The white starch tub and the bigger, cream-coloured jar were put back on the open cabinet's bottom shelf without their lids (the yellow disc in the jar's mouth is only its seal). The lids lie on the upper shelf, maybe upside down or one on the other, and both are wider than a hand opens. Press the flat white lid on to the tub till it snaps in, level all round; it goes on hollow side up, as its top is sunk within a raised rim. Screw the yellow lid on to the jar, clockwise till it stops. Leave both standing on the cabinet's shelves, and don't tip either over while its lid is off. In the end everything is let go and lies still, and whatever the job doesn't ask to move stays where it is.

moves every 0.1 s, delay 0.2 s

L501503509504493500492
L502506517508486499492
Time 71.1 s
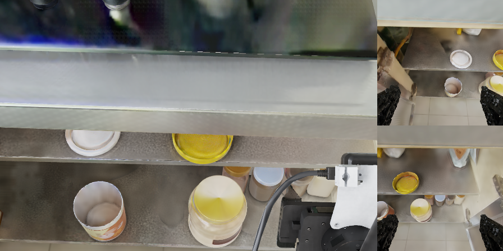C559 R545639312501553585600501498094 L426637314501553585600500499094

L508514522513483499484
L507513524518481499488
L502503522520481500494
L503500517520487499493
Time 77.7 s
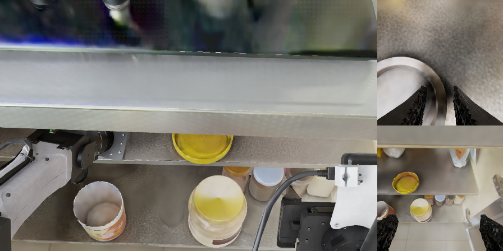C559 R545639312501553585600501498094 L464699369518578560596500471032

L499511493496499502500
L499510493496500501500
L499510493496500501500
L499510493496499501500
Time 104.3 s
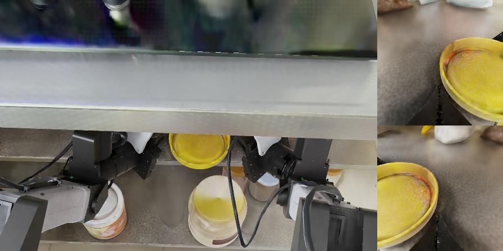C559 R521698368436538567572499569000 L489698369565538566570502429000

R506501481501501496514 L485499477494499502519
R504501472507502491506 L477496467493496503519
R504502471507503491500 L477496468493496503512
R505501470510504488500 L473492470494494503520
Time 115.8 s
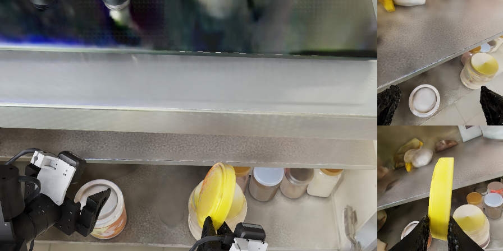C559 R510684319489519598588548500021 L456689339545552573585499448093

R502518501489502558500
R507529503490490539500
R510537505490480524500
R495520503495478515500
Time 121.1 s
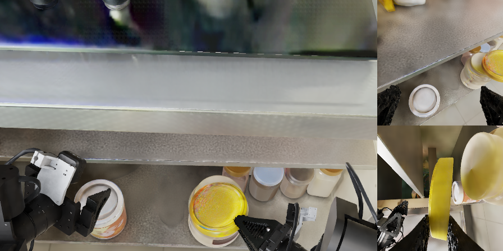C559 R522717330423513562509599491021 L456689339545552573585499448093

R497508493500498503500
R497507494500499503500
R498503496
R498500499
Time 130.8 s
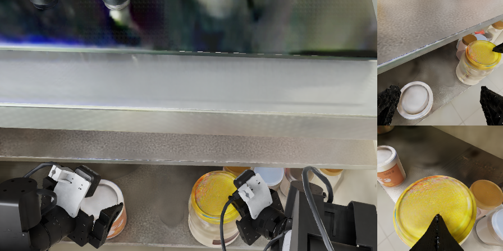C559 R521728346441552562573502568000 L461702337550552569582497443093

R502477497 L525514500509510496500
R499485499 L527519499508510496500
R498492499 L531528497506512496500
R498490500 L533531497506513496500
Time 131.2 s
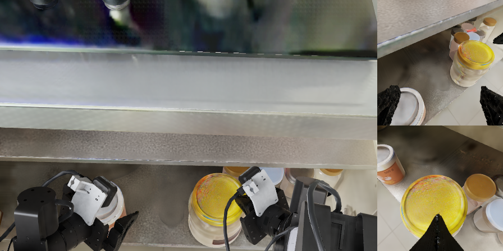C559 R524725344445558560576505565000 L468710338557547567577498436093

R499489502503498500500 L533526501508512495500
R499488502503498500500 L533523506510512495500
R503492498508497504522 L534520509510512495500
R507496495512496508522 L534521509510512494500
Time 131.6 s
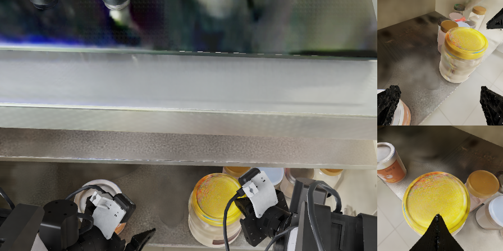C559 R524726343445559559576507565000 L476724335565547560570495429093

R509502490515495511515 L533524507509513494500
R505509488515492512525 L533527506507513494500
R500514487515490513524 L533528505506513494500
R498511488516488513512 L534528505506513494500
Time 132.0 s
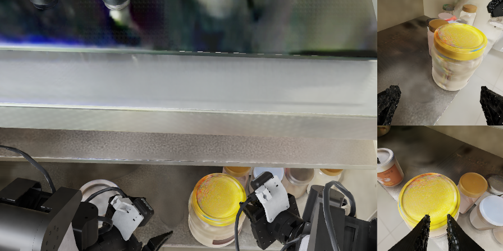C559 R529725342443551564576505564028 L486734339573540556562497421093

R496510493514486511525 L533529504505513493500
R494508497512485508525 L530529501503512494500
R493506502511485506513 L525525500502511494500
R493507502509487505500 L522521498501509495500
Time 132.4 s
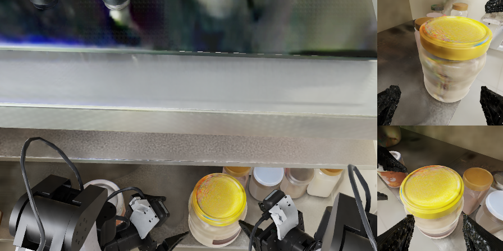C559 R531731339434539564572508569063 L495744343580533550553500415093

R492511496505489505500 L518517497500508495500
R491516494501489506524 L512513494499506497500
R491517494500489505524 L508509491498504498500
R492517495499489505513 L505507491497503498500
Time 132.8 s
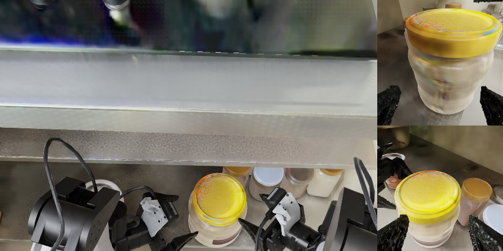C559 R531731343428531561565501576075 L500749346585528545547501412093

R491518493498490506500 L505507491497502499500
R491518492497490506500 L505507491497502499500
R490519491497491506500 L504508491497502499500
R490518491497491506500 L504507492497502499500
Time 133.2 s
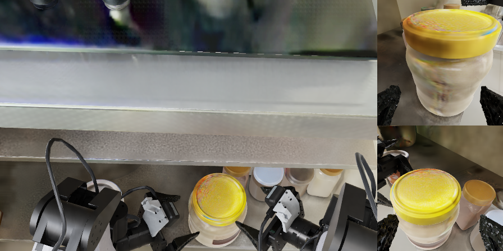C559 R531733345423530557559498581093 L501749345586527544546501411093

R490516490497493507500 L502505496
R490513489496494507500
R490511488496496507500
R491509489496497507500
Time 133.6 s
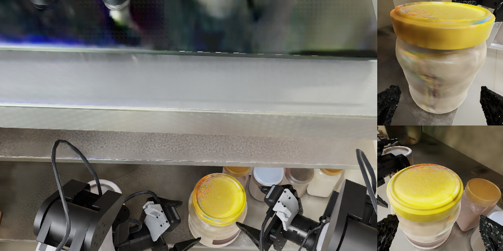C559 R531736346420531552554496584093 L502751343587527542544498410093

R492508490497497507500
R492508491497497507500
R493507492497498506500
R496503496498499504500
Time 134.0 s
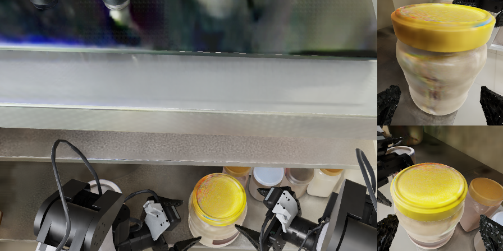C559 R530737344419529550552499585093 L502751343587527542544498410093

R498500499
hold
hold
hold
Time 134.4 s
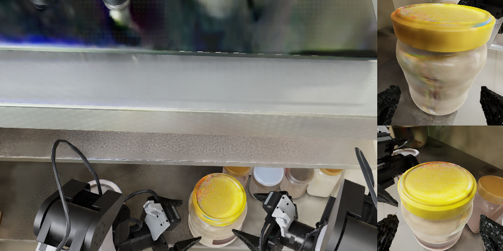C559 R529738343417527549552502586093 L502751343587527542544498410093

hold
R497501503 L504500500
R494500505 L508500501501500500500
R490500507 L512500502
R488500508 L513501502501499499500
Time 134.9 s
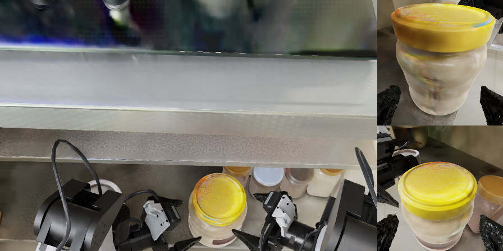C559 R529738343417527549552504585093 L503751343587527542544498410093

R485501505501500499495 L510503501
R484502501500500498495 L507504500
R487503497500508498500 L506503499
R490504495500516498500 L506503499
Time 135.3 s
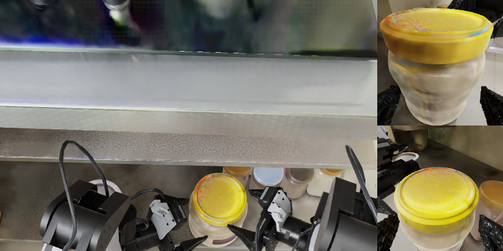C559 R525737345416526548551504586089 L506750344587525542543499410093

R492503495500522498500 L505503498
R492501498500525498500 L505503498
R491498500498525496500 L505502498
R491494502497525494500 L505502498
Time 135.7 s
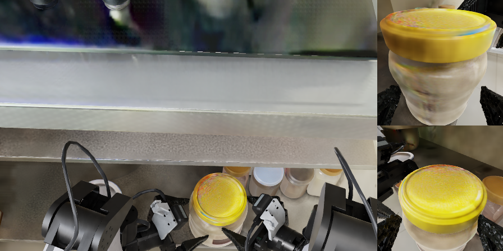C559 R524739342424527559562504578089 L506750344587525543544499410093

R492493502495524493500 L505502498
R493493501493523493500 L504502497
R493492500492523493500 L504502497
R493489501491523494500 L503502496
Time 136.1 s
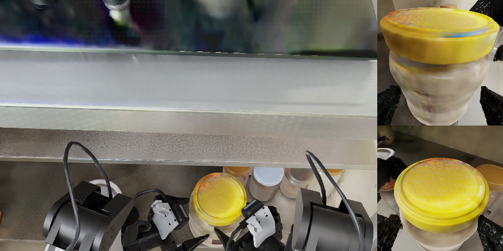C559 R522741341444537574580502560089 L506751345586525544546500411093

R493488501493524494500 L503501496
R495486504494524494500 L502501495
R495485505497525496500 L502501496
R495484504499526498500 L502501496
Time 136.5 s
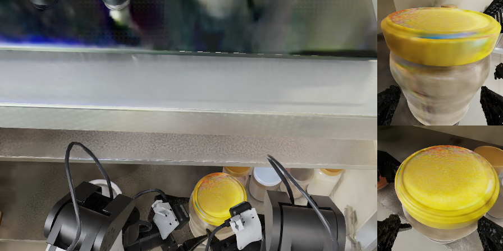C559 R520742339460549578590503544089 L506751345586525545546500411094

R498484504502520499500 L502501496
R500484504503513500500 L502501496
R507483497502508500505 L496501495498502501500
R513483489500505500505 L490501495498502502500
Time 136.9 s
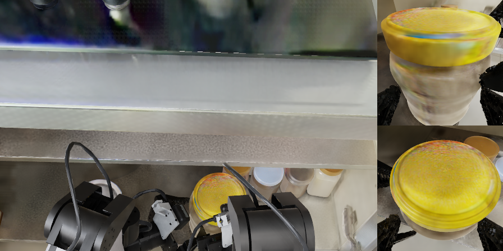C559 R518742338479555581597500525089 L506751345586525545546500411094

R516482491503497500500 L490502495498502502500
R517481498507489500500 L489501497
R518480506512484500500 L489500499
R512480510516479500500 L489500500
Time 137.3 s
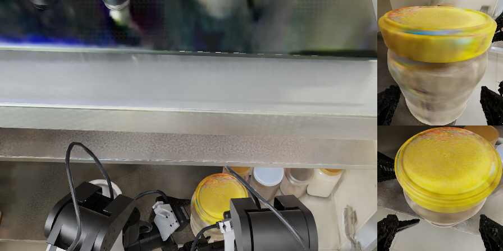C559 R521743333477559577597505525093 L507751344587525542544499410094

R505482512518476501500 L489500501
R501485511520475501500 L488500501
R501484510520475502500 L489499503
R501483510521475503500 L492496508
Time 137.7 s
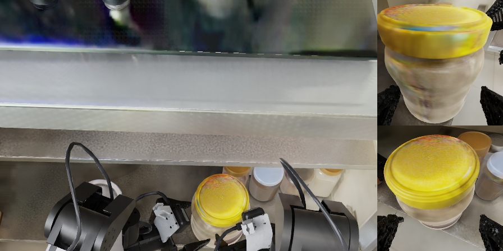C559 R526742335462551577592508539093 L507752342588526540542498409094

R502483510520475504500 L494493512503496500500
R501487507517475504500 L494491514504496500500
R499492503512475502500 L495490514504496499500
R498495500507477501500 L497490512504497499500
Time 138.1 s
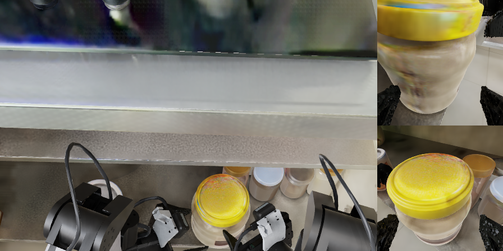C559 R529739340440533573579506561093 L506754340588529538541495409094

R498497498504480500500 L500493508503498499500
R500496499502481499500 L501495505502498500500
R502493501502482499500 L500497504
R504489504503482498500 L501497504
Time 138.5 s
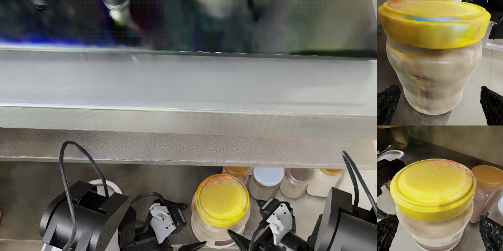C559 R529740341427528562566506575093 L505752341588528539542497409094

R502486502504487498500 L501498503
R500486497503492499500 L501498502
R497487493502496499500 L501498501
R500486497503498498500 L501498500
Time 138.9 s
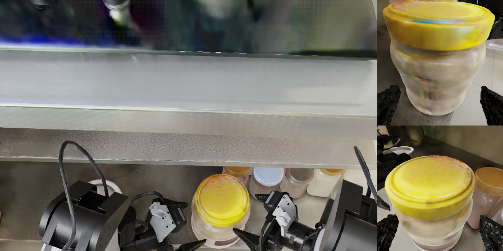C559 R530742344418528550554505584093 L505752342587528541543497410094

R502485501504499498500 L501498500
R503484503505499497500 L501498500
R503486503504500498500
R502491502503500499500
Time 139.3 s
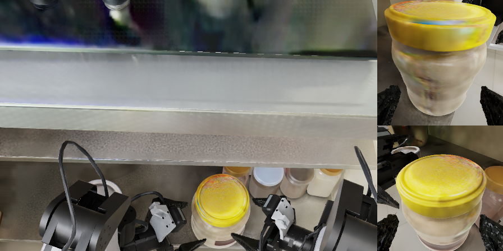C559 R529741342417528548552506585093 L505752343587528541544498410094

R500497499
R499501498
R500501499
hold
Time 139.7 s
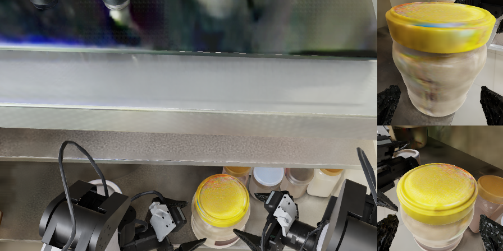C559 R529738343417527549551503586093 L505751343587528541544498410094

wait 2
R496500505 L506500502501500499500
R491500509 L512500504501500498500
R487500507500500500495 L511500504
R483501504499500500495 L511502501
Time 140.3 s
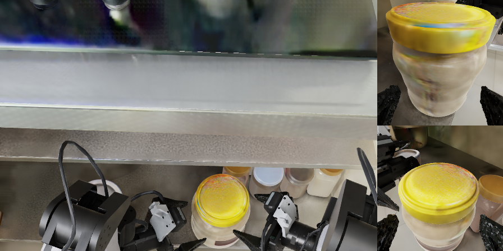C559 R529738343417527549552503586093 L505751343587527542544498410094

R484503499498507500500 L507505497
R488503499499515499500 L504507498
R493503500499521499500 L502507498
R492502504500523499500 L502507498
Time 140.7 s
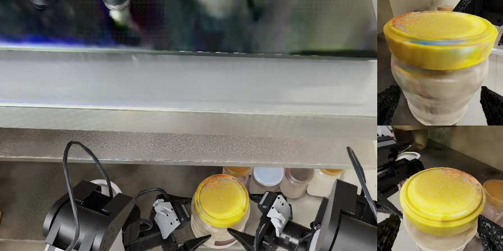C559 R526737341419526553555503583089 L507750344587525542544499410094

R493502507499524497500 L502507498
R493502506498525496500 L502507498
R493502504495524495500 L502507498
R494502504493524494500 L502507498
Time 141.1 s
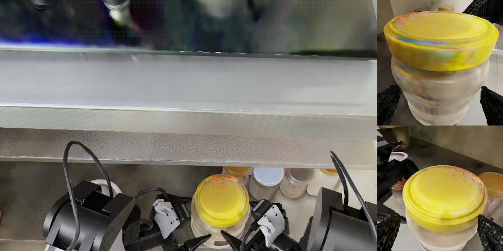C559 R524737340433531567572503570089 L507749344587525542544499410094

R495502503491523494500 L501507497
R495500503490523494500 L501507497
R495499503491524495500 L501507497
R495500503492525496500 L501507497
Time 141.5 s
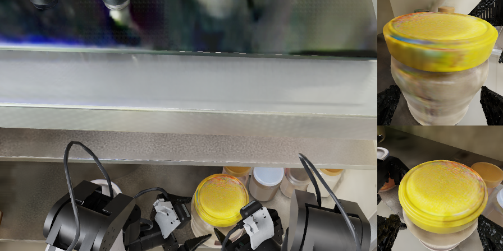C559 R522738339450541576584502554089 L508749345587524543544499410094

R498500504495519498500 L500506496
R500499503498513499500 L500506497
R508498496498507500505 L496506495498501502500
R515498489498506500505 L491506494497501503500
